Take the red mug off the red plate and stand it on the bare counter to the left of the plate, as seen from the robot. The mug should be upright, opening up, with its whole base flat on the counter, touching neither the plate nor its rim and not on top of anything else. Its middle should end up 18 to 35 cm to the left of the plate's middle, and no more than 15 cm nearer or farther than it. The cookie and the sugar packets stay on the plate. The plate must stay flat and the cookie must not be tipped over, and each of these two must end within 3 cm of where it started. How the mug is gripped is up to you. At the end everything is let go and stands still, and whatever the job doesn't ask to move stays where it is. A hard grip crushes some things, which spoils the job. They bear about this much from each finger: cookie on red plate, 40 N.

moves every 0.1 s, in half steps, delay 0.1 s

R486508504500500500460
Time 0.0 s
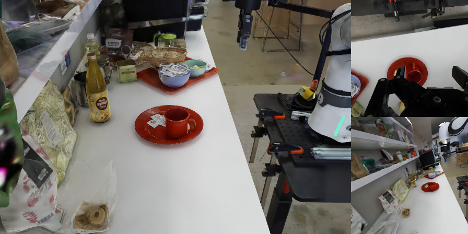C533 R551593486493599492490491401087e671499472

R474516507502500499460
R441536514502500499460
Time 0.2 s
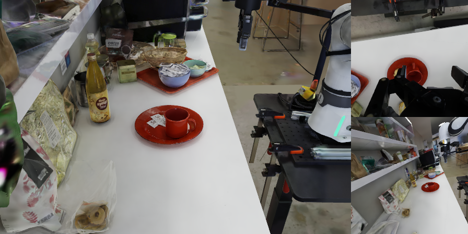C533 R551593486493599492490491401080e670499472

R415554521503500498466
R392572525504500495475
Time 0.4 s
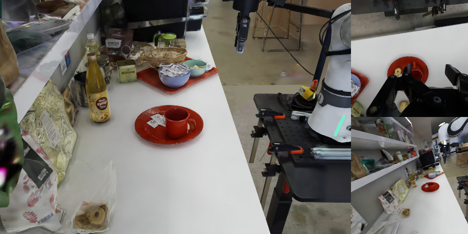C533 R548595487492599492489492401062e667497473

R378586529505500492484
R371598531504500491493
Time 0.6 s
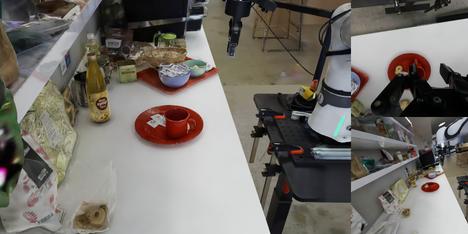C533 R542600488492600494489493401045e658494474

R371604531504500491500
R373610530504500491500
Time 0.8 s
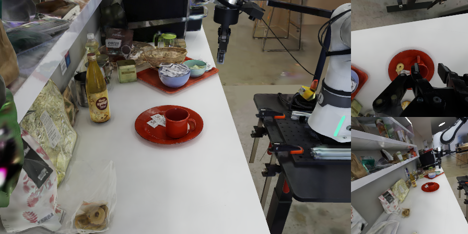C533 R534606490494600495489495401041e645491475

R376612530505498492500
R380616530505498492500
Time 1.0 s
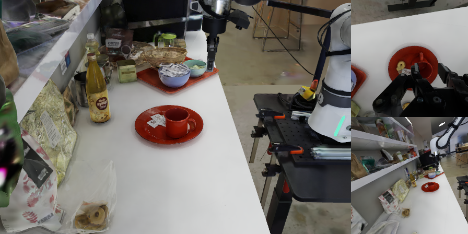C533 R527613492496600497488496401041e631490476

R384618528504498495500
R390620526
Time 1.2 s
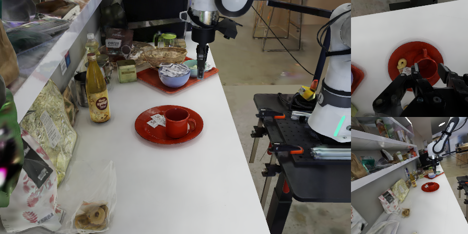C533 R520621494498600498488498401041e618491477

R396620525502498496500
R412606520
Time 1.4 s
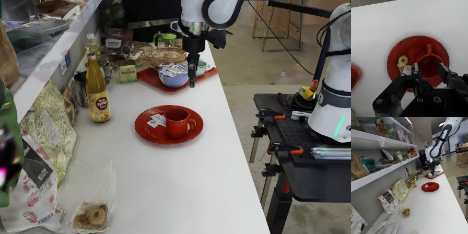C533 R513630496499600499488499401041e606494477

R426594517
R442568509
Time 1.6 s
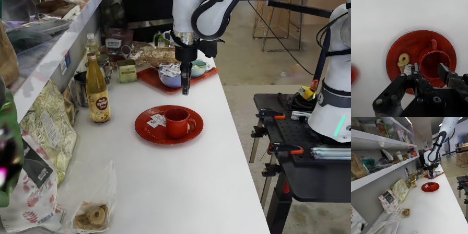C533 R508638497501600500489500401041e596498477

R455546503
R468524501
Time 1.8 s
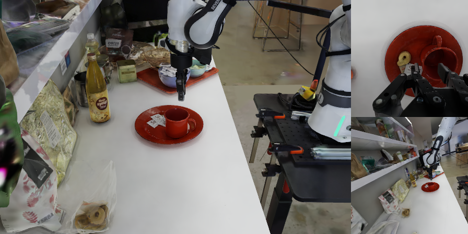C533 R505644498502600500489500401041e590501477

R476508498
R481500500
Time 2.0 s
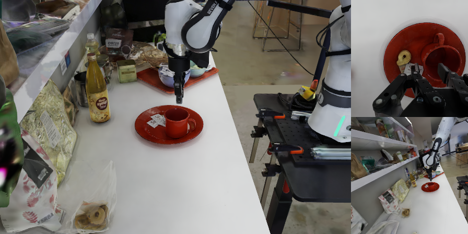C533 R504646498502600500489501401041e587503477

R485496498
R487496498
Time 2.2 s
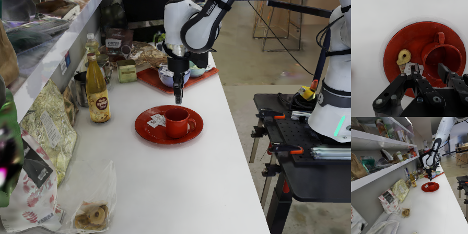C533 R503646498502600500489501401041e587503477

R490498499
R493500500
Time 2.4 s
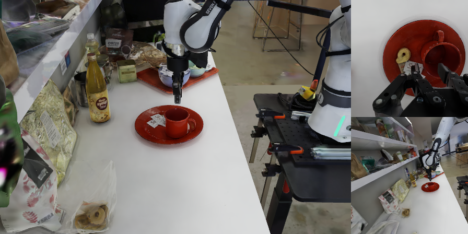C533 R502646498501600500489500401041e587503477

hold
hold
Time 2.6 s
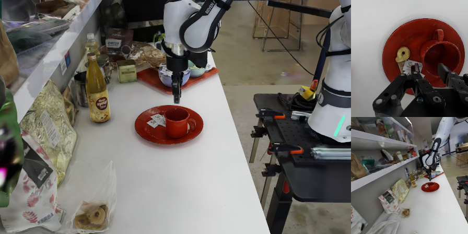C533 R502645498500600500489500401041e587503477

hold
hold
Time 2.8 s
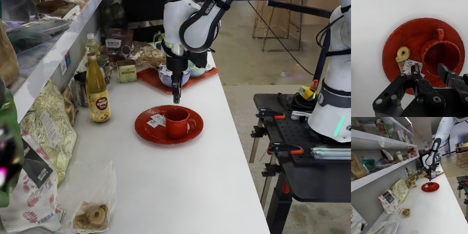C533 R502645498500600500489500401041e587503477

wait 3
R500516500
R498534501
R497560499
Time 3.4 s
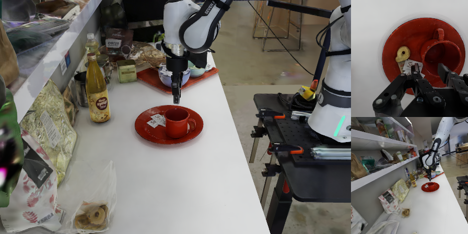C533 R502646498500600499489499401041e586503478

R497582499
R497584502
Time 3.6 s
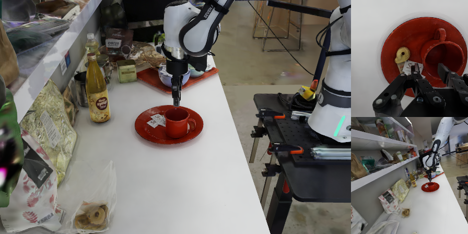C533 R502650498500600499489499401041e584505478

R497580502
R495560503
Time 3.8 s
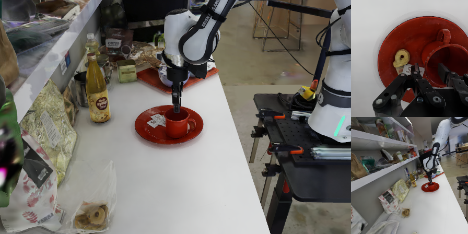C533 R502656498500600499489499401041e580508478

R494540501
R494518501500500500460
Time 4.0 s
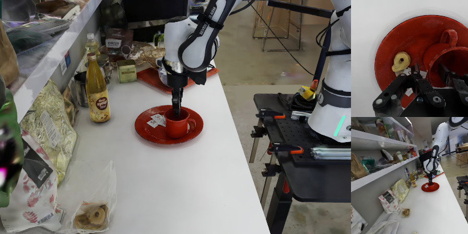C533 R502661498500600500489500401041e577511479

R494504501501500502460
R496498500501500502460
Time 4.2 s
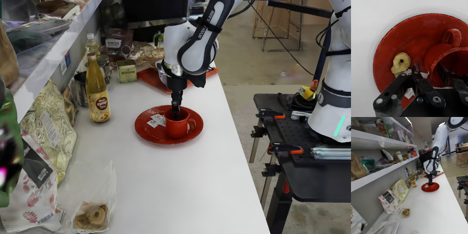C533 R502663498500600500489500401035e576512479

R497496499500500500469
R500496500500500500478
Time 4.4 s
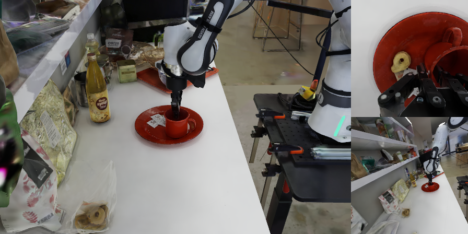C533 R501663498500600500489500401017e575512479

R502496499500500500487
R502498499500500500492
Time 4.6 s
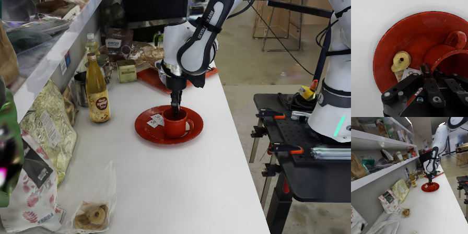C533 R501663498500600500489500401008e575512479

R502498499500500500492
R502498499500500500492
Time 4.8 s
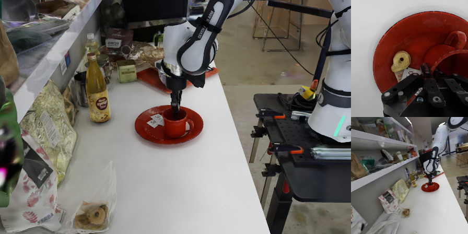C533 R501663498500600500489500401008e575512479

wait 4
R503484498
R505470497
R507438489
R512410481
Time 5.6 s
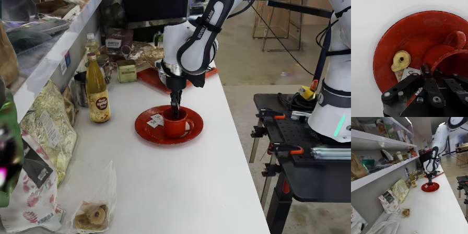C533 R500662498499600500489500401007e576512479

R518406468
R525410460
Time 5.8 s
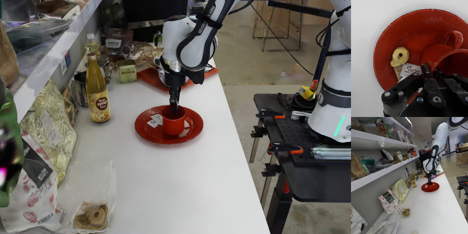C533 R499658497498600499490499401007e578510478

R528434462
R528458469504502495493
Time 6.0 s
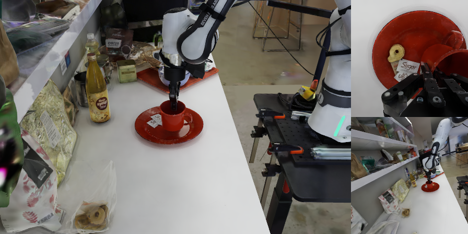C533 R499652494498600498490498400007e582506477

R528476485504504495493
R524486497503504493493
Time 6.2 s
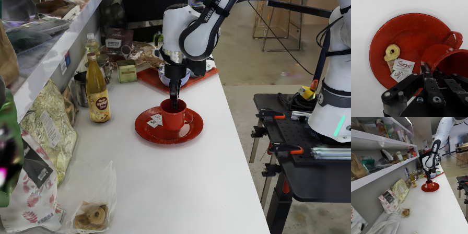C533 R499649491497600498490498400007e584505476

R522490505504504495493
R519490508504504495493
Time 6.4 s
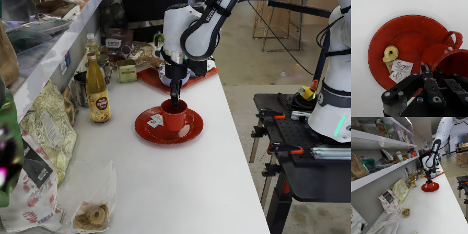C533 R500649490498600498490498401007e585504476

R519488508504502495493
R517488506504502495493
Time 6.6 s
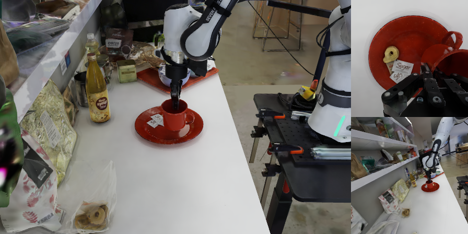C533 R501649490498600498490498401007e585504476

R514488503
R510490501
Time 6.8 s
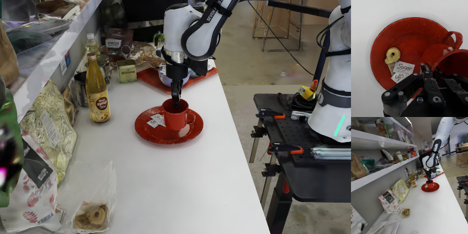C533 R501649491499600499489499401007e585504475

R506494499
R503498498
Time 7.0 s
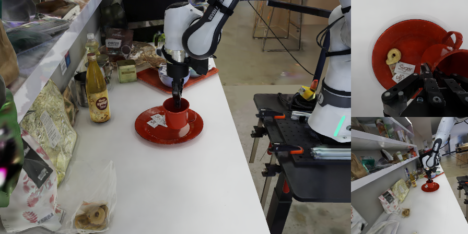C533 R502648491500600500489500401007e586503475

hold
hold
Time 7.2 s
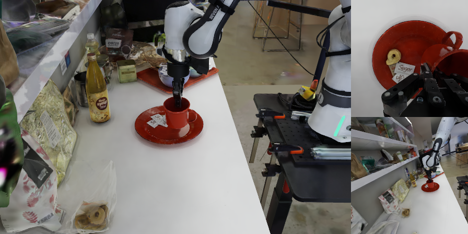C533 R503647491500600500489500401007e587503475

hold
R497502502
R497502502
R497502502
R497502502
R497502502
R497502502
R496500486
R496498470
R495494433
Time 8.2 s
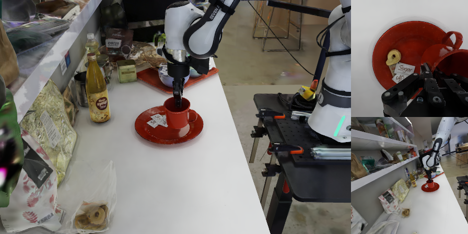C533 R503647490500600500489500401007e587503475

R496490400
R496492358
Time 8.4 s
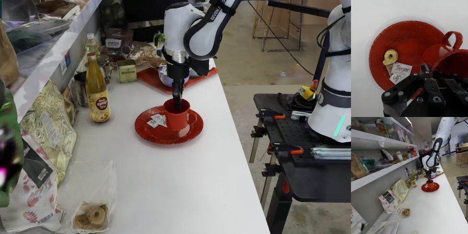C533 R502647487500600500489500401007e587503474

R499494331
R502514321
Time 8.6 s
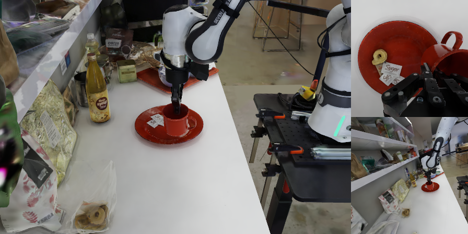C533 R501647476500600500490500401007e587503470

R503536323
R502558368
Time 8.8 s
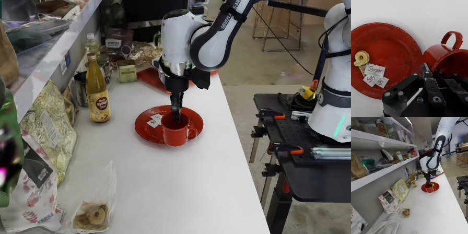C533 R502647462500600500490500401007e587503466

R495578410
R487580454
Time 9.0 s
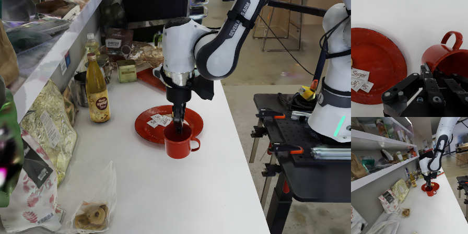C533 R504650451501600500490500400007e586504463

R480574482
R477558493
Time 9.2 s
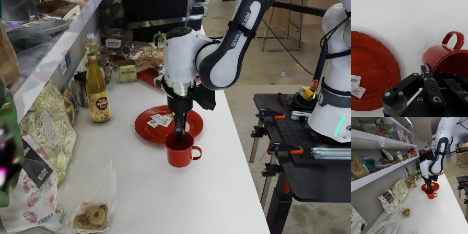C533 R504655448502600500490501400007e583506461

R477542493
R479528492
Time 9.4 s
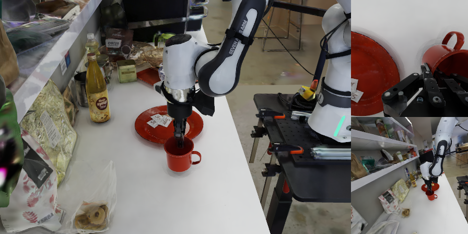C533 R504659448502600501490501400007e580509460

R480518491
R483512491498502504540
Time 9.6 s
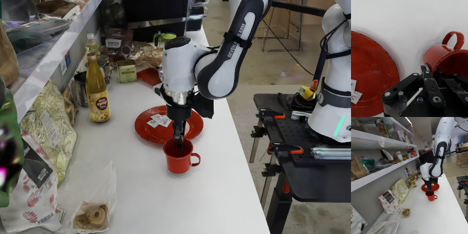C533 R504661448502600501490501400007e579510460

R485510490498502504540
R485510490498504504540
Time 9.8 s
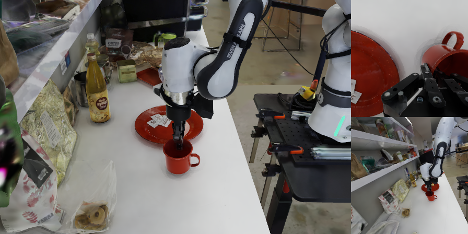C533 R503661448502600501490501400012e579510459

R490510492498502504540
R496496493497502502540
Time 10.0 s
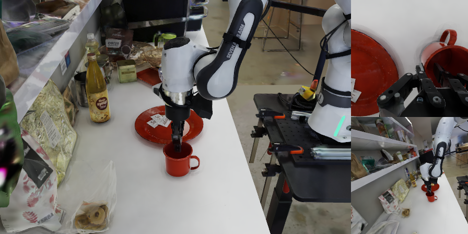C533 R502661447501600501490501401029e579510459

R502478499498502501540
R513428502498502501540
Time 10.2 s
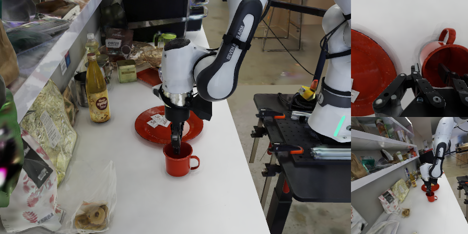C533 R502661447500600500489500401046e578510460

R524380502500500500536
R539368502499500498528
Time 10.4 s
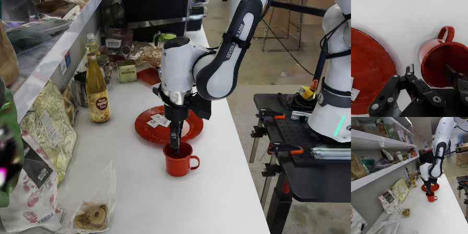C533 R500659446499600500489500401063e580509460

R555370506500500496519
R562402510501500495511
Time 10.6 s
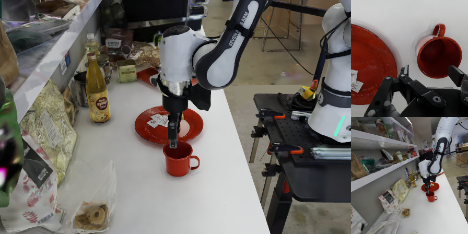C533 R500650446498600499489499401080e584505461

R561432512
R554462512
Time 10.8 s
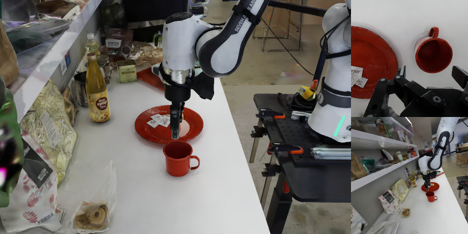C533 R502643446498600498488498401087e590501463

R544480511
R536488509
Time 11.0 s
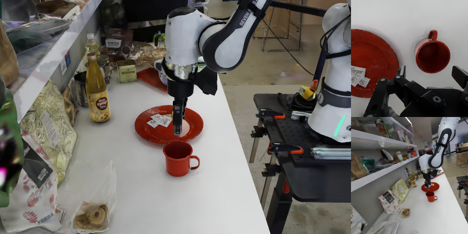C533 R503641446498600499488498401087e592500463

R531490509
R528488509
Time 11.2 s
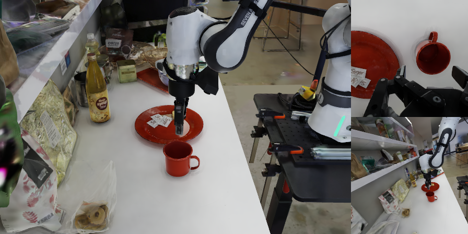C533 R504641446498600499488498401087e593500463

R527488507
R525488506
